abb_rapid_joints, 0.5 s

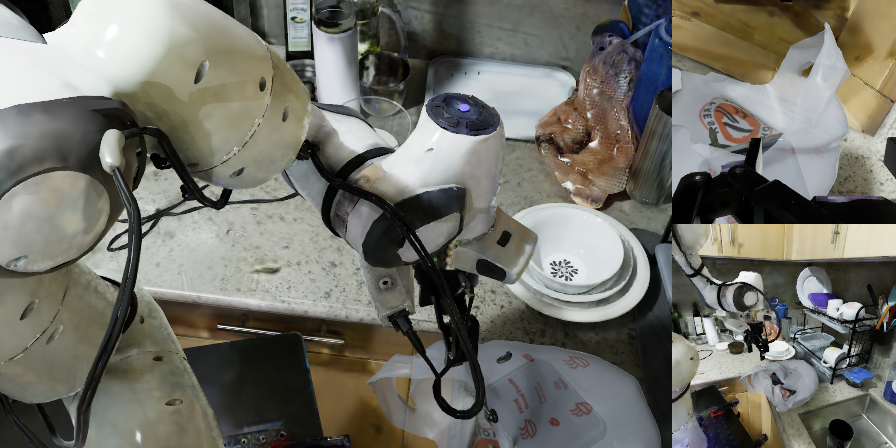R joints 15 -20 5 -162 -1 142 19, 120 -341 174, -3 -2 -100, 100 3 -3, 89. Camera -432 -84 1045, 65 -15 -75, -23 -97 0
MoveAbsJ [15.4,-19.7,5.3,-161.7,-1.2,142.4,18.9], vmax, fine, tool0;
g_MoveTo 89.5;

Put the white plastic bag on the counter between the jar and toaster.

MoveAbsJ [17.6,-20.2,3.6,-164.5,0.8,144.9,17.5], vmax, fine, tool0;
